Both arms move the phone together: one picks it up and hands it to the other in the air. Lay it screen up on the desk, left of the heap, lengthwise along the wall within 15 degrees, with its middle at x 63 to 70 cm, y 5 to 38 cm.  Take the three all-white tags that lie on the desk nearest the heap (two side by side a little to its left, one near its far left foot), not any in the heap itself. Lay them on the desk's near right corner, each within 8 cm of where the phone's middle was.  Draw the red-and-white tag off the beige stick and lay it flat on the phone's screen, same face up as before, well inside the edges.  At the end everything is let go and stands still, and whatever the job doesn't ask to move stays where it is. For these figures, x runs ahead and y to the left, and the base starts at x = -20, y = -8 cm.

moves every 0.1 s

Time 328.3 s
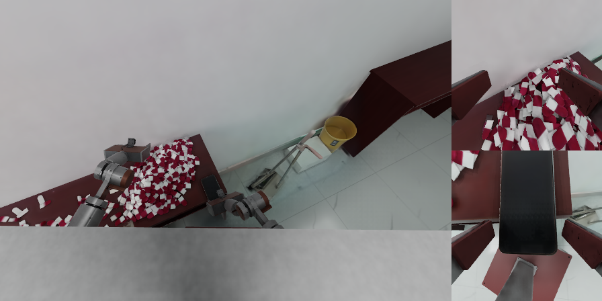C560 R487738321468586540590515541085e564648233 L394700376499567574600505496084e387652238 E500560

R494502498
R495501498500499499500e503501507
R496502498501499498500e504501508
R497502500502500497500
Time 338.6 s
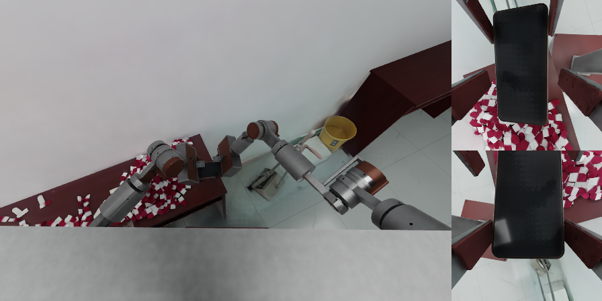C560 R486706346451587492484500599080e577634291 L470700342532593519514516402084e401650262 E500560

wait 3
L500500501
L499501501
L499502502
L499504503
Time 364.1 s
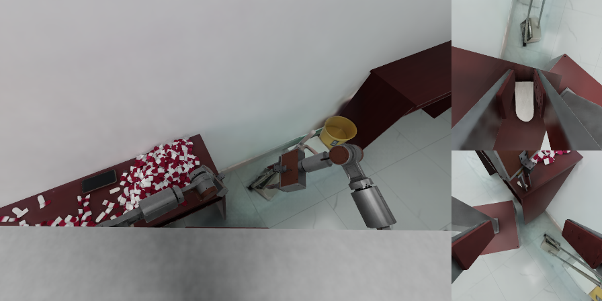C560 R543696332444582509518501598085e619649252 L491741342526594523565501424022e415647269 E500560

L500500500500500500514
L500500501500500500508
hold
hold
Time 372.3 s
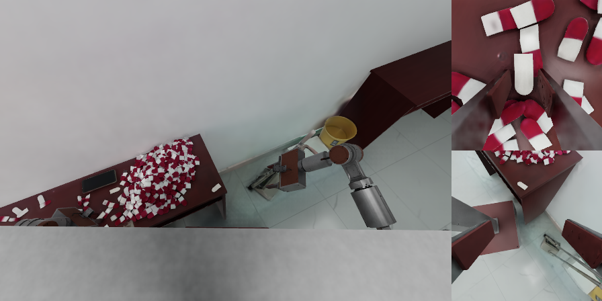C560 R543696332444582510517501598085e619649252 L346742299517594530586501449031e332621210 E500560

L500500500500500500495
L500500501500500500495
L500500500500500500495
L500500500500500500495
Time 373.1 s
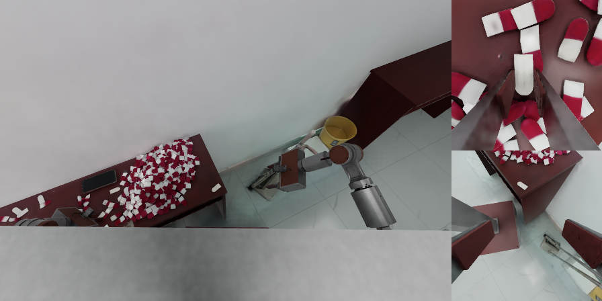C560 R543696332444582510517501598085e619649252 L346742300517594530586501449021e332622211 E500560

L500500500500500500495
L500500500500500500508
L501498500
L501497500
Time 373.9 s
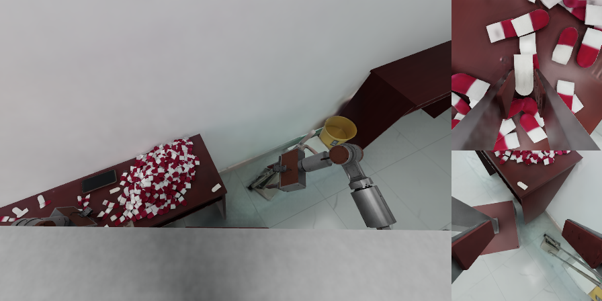C560 R543696332444582510517501598085e619649252 L347739300518594531586500450021e331620209 E500560

L500491500
L500491500
L500494500
L500496500
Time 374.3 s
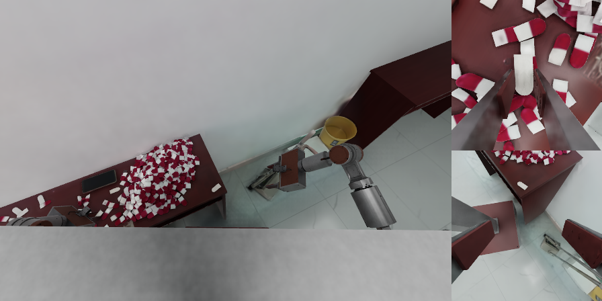C560 R543696332444582510517501598085e619649252 L347735300518594530586500449021e330619208 E500560

L500498500
hold
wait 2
L509498507501500499500e504505502
L533493525502501497500e518520505
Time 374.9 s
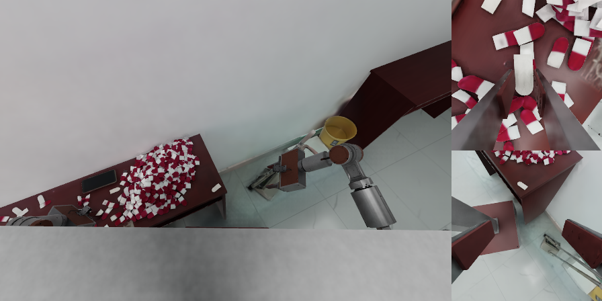C560 R543696332444582510517501598085e619649252 L350734302518593531586500449021e333621209 E500560

L562482549505503494500e536538513
L582468569508503492500e550548523
L589453580510503492500e560551534
L587440582511504493500e565546543
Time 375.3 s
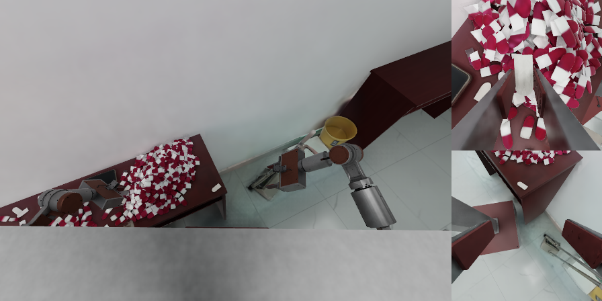C560 R543696332444582510517501598085e619649252 L384718330530587540583497445021e353639219 E500560

L577435574510503493500e563536547
L558442558508502495500e552524542
L534461535506502497500e532512527
L513484513503501499500e512504510
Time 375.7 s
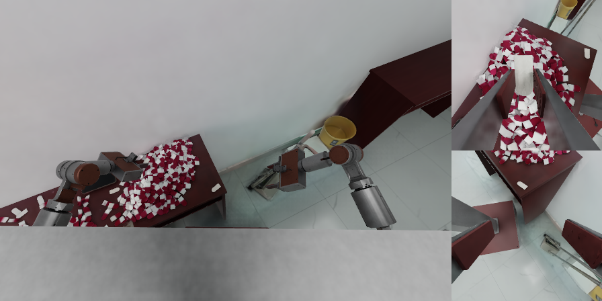C560 R544696332444582510518501598085e619649252 L406698350537580548581498441021e372649233 E500560

L503497502
hold
hold
hold
L505506500499500499500e502501502
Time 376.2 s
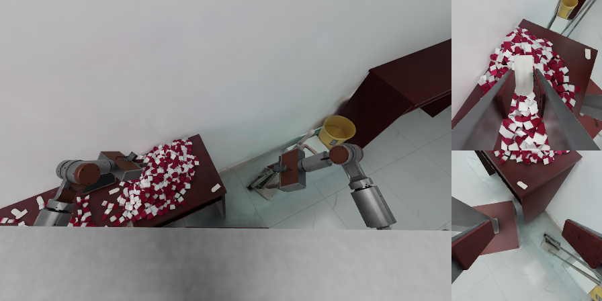C560 R543696332444582510517501598085e619649252 L406698350536580548581498442021e374650234 E500560

L519520500496500499500e510503508
L539536499492501500500e520506516
L557546497490503501500e529507522
L572549495491505503500e536506526
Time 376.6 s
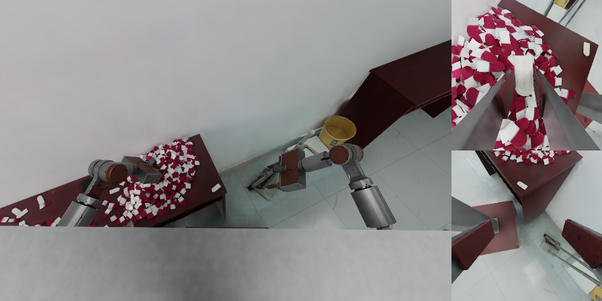C560 R543696332444582510517501598085e619649252 L425716348536586536580491440021e383652241 E500560

L582547493492507505500e541505529
L586540492493509506500e544502532
L583531492496510508500e543499532
L575521493499511508500e540496529
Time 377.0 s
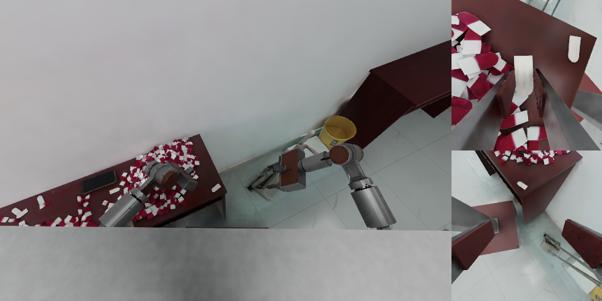C560 R543696332444582510518501598085e619649252 L461733344531592523572493431021e400652253 E500560

L563512496501511507500e534494524
L547506498502508506500e526494519
L526502500502505504500e515496510
L510500500e506498503
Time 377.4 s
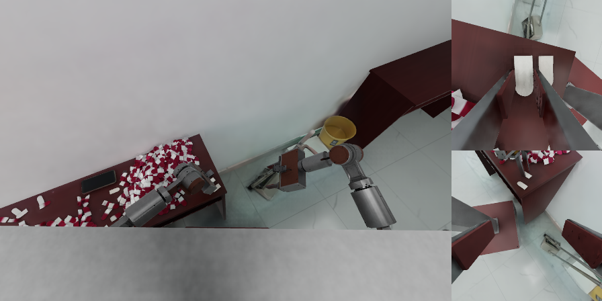C560 R543696332444582510518501598085e619649252 L478736342526594522564500424021e410650260 E500560

L502500501
hold
hold
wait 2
L500501500
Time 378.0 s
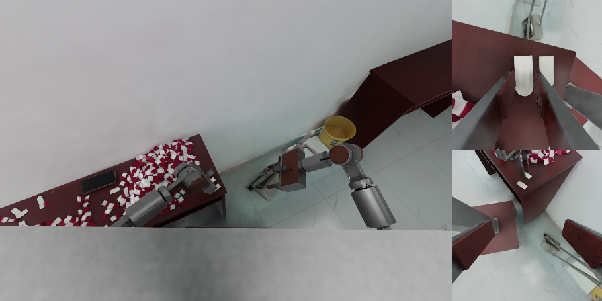C560 R543696332444582510518501598085e619649252 L478736343526594522564500423021e410650260 E500560

L500502500
L499505500
L499508500e488499508
L499509500e487499510
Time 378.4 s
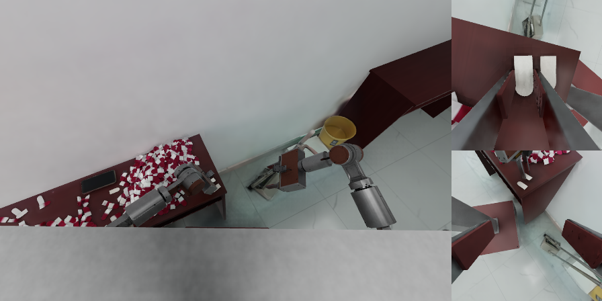C560 R543696332444582510517501598085e619649252 L478738343526594522565500424021e409650262 E500560

L497509501
L499505500
L500503499
L500503500e492499507
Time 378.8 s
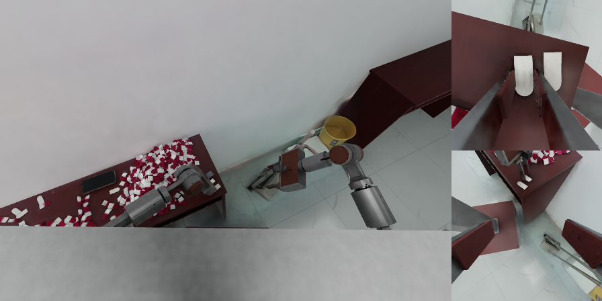C560 R543696332444582510517501598085e619649252 L477741343526594522565500424021e408650263 E500560

L499503500e490498508
L498502501
hold
hold
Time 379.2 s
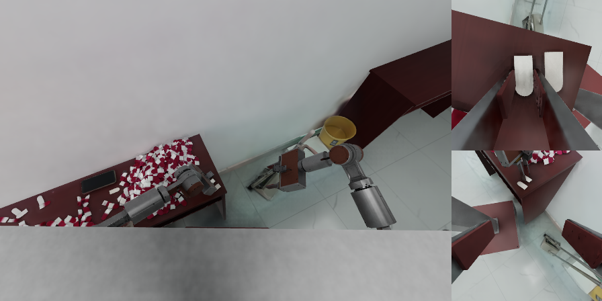C560 R543696332444582510517501598085e619649252 L477741343526594522565500424021e406649265 E500560

L500500500500499500514
L500500500500499500509
hold
hold
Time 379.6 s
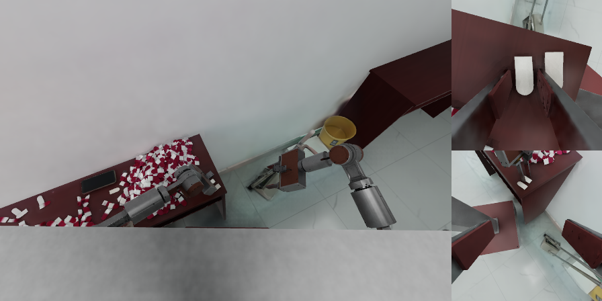C560 R543696332444582510517501598085e619649252 L477741343526594523565500424031e406649265 E500560

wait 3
L500498500
L500496500
L500493500500500500512e491499505
L500490499500500500512e489499505
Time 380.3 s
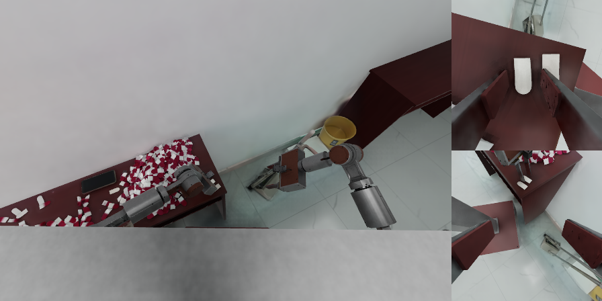C560 R543696332444582510517501598085e619649252 L478739343526594523565500424041e404649266 E500560

L499489500
L500489500
L500493500
L500496500
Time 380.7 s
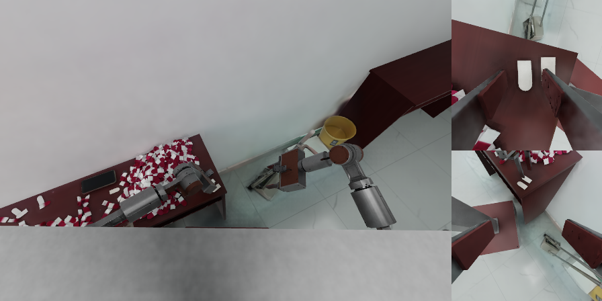C560 R543696332444582510517501598085e619649252 L477735343526594523565500424042e403649267 E500560

L500497500
Le496499503
Le496499503
hold
